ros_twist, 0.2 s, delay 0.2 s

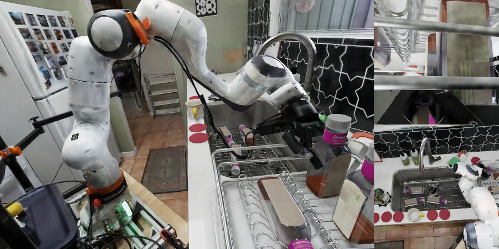R 331 -586 368, -53 -68 -51, 79 -61 0, 60. Camera -119 -617 675, 60 67 -44, 70 -71 -13

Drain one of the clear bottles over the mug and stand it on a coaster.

twist: {linear: {x: 0.000, y: 0.000, z: 0.000}, angular: {x: 0.01, y: -0.02, z: 0.00}}
gripper: {position: 0.020}
